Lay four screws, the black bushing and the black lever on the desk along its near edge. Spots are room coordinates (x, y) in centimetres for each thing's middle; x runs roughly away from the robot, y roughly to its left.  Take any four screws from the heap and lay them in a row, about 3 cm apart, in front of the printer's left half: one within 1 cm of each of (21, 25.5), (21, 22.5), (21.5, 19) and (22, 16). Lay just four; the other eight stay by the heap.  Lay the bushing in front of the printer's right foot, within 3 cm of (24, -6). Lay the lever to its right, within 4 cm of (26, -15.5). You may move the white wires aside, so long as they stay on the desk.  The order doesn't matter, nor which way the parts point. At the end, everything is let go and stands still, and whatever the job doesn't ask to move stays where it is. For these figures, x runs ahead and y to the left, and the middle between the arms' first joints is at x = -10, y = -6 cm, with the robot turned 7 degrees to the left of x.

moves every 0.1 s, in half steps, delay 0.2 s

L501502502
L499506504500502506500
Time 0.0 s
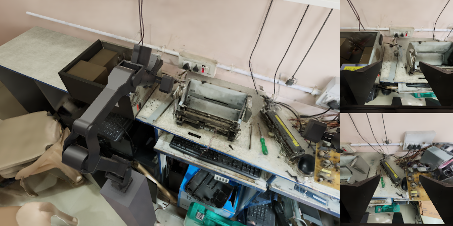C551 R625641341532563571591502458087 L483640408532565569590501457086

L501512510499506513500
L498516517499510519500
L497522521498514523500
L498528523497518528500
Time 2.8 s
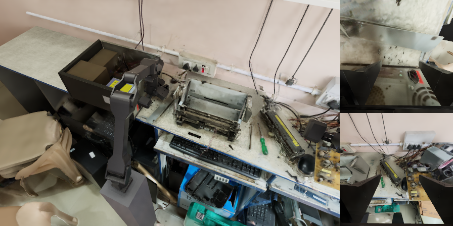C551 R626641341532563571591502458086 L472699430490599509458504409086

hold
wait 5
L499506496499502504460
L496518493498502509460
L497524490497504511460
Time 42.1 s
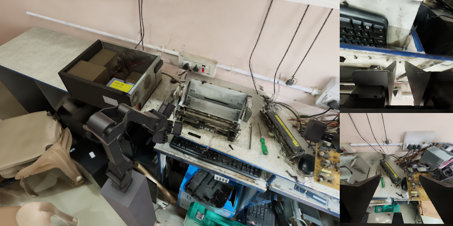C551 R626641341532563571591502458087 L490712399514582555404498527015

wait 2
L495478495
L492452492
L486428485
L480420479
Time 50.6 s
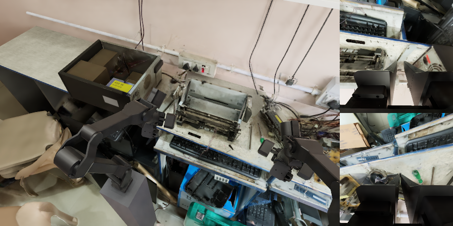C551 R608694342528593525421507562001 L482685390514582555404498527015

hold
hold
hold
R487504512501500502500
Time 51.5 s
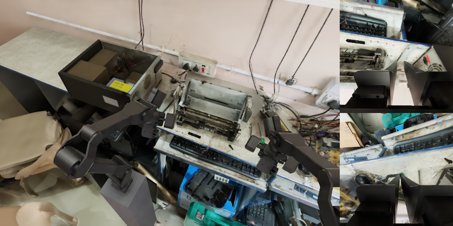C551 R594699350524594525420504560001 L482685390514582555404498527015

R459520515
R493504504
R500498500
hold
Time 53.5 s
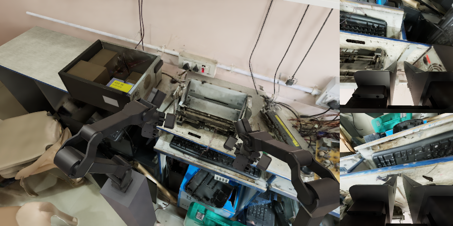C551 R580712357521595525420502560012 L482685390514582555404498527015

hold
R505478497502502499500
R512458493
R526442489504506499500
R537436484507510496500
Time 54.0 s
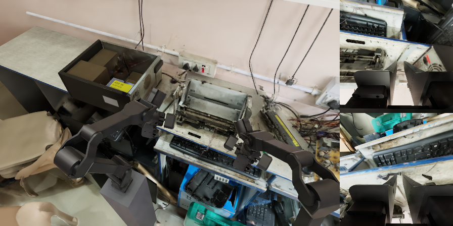C551 R580709356521595525420502560012 L482685390514582555404498527015

R548434479509512494509
R552436478509512494509
R531464485505506497505
R511490495
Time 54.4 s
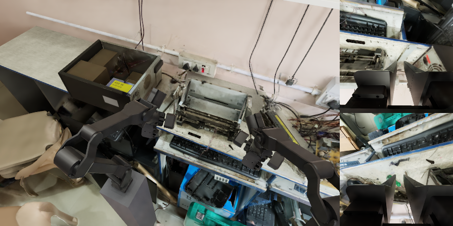C551 R588696353525593528425501566020 L482685390514582555404498527015

hold
hold
hold
hold
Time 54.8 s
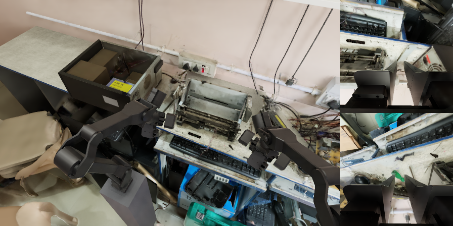C551 R591694352527592529426501567021 L482685390514582555404498527015

R531514508500518500500
R604546524499558502500
R663576522498590501500
R647570508498580501500
R570534500500538500500
R515506502500508500500
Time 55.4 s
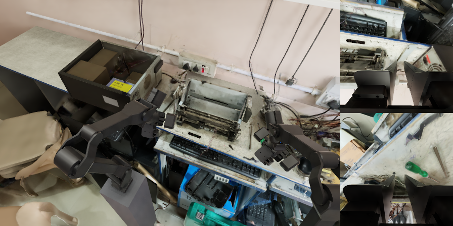C551 R616705355537592511466502594021 L482685390514582555404498527015

R497500503
hold
hold
hold
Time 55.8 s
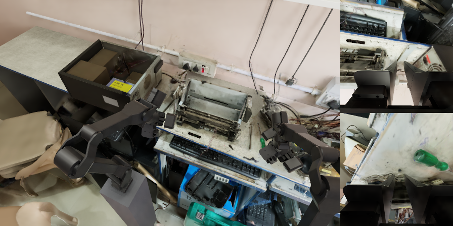C551 R617706355537592511468502595021 L482685390514582555404498527015

R501510502
R503518503
R505522505
R507522504
R507520504
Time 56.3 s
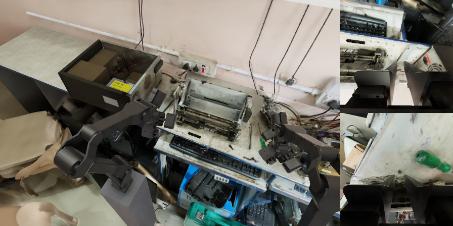C551 R618709356537592510468502595021 L482685390514582555404498527015

R507516504
R505512503
R504510501
R502504501500498500480
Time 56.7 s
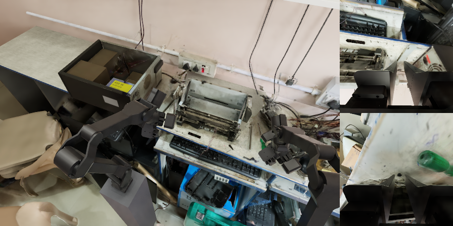C551 R619712356537592510468502595021 L482685390514582555404498527015

R501504498500500500480
R501504498500500500493
R501504498498500501494
R502504499498500501494
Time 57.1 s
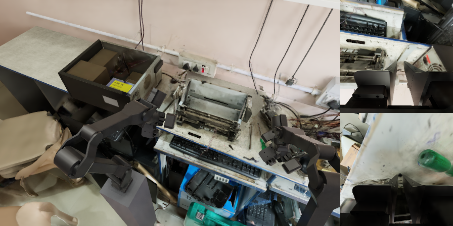C551 R619712357537592511467502595007 L482685390514582555404498527015

R501504498498500501494
R479476491499492498494
R460450484497482497494
R443436480498470494494
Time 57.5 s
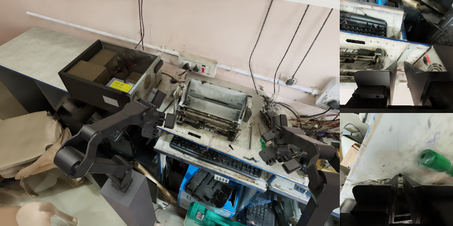C551 R619712356537592511467502594007 L482685390514582555404498527015

R439434479500464492494
R438440477500460492494
R440444479498460494494
R442448478500462494494
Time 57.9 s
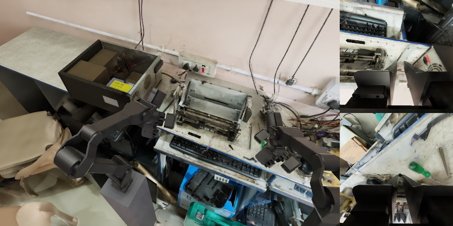C551 R606698352537591520445504583007 L482685390514582555404498527015

R442450478500462494494
R466468488501476496494
R491488496499492498494
hold
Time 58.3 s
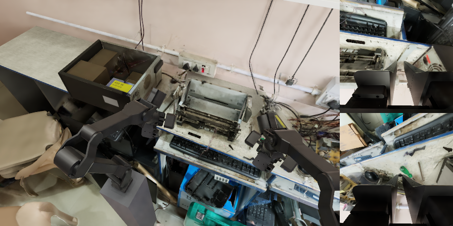C551 R597690349535590528428507569007 L482685390514582555404498527015

hold
hold
R483508515500496500494
R435528553503486503494
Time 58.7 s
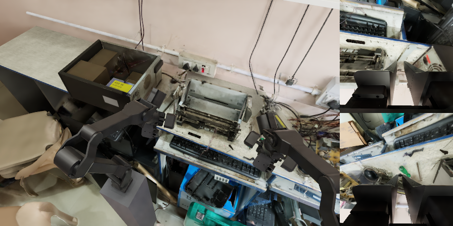C551 R596689348535589528426507567007 L482685390514582555404498527015

R378554585503474505494
R341574593503468505494
R339580572502470506494
R385560541501480504494
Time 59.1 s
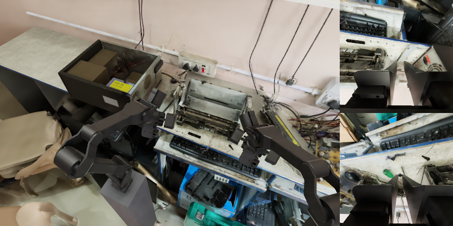C551 R580697360529590533419505558007 L482685390514582555404498527015

R453528517501492502494
R493506504
hold
hold
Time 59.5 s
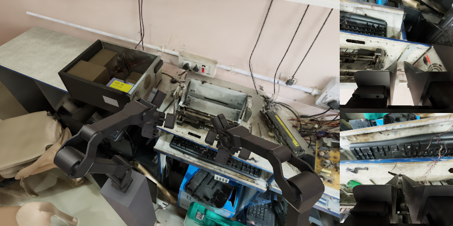C551 R561707367523590537412503548007 L482685390514582555404498527015

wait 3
R498510501
R498522501
R501524502
R500522500
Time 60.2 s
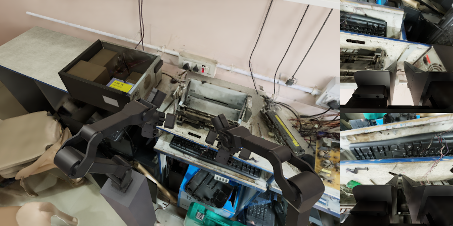C551 R561709367523590537412502548007 L482685390514582555404498527015

R502516499
R499512498
R500506500500500500514
R500502500500500500514
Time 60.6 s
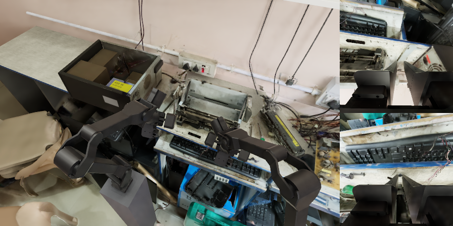C551 R561712367523590537412502548007 L482685390514582555404498527015

R502502499500500500513
hold
hold
hold
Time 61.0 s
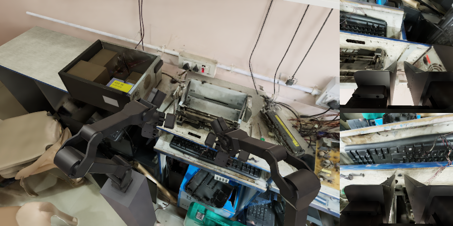C551 R561712367523590537412502548019 L482685390514582555404498527015

hold
R501476496
R499450490
R496426478
R493420467
R491418459
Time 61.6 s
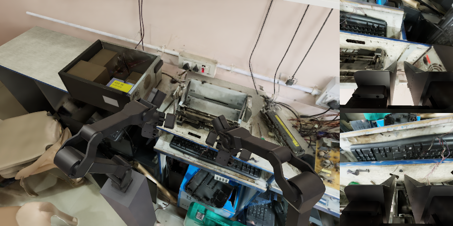C551 R562706365523590537412503548019 L482685390514582555404498527015

R492422455
R492434456
R493442460
R496468476
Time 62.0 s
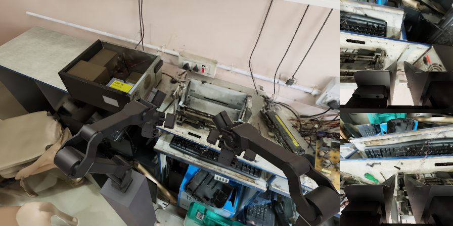C551 R560689356523590537412503548019 L482685390514582555404498527015

R498488494
hold
hold
hold
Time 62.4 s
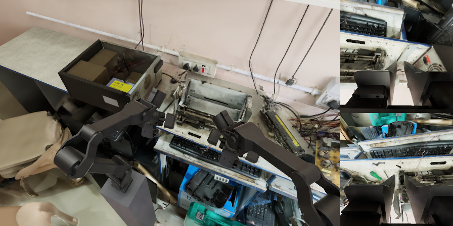C551 R559685353523590537413502549019 L482685390514582555404498527015

hold
hold
hold
hold
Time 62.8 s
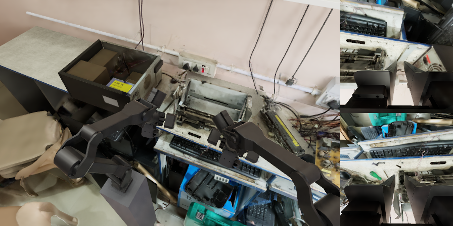C551 R559685354523590537413502549019 L482685390514582555404498527015

hold
hold
hold
hold
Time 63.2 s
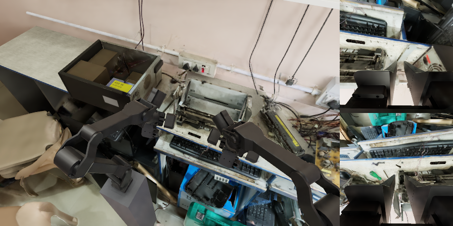C551 R559685354523590537413502549019 L482685390514582555404498527015

hold
hold
hold
hold
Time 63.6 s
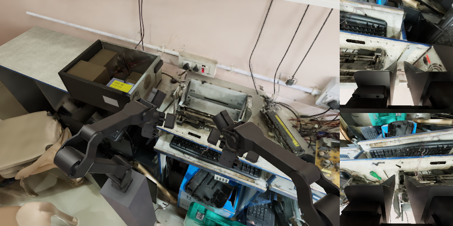C551 R559685354523590537413502549019 L482685390514582555404498527015

done
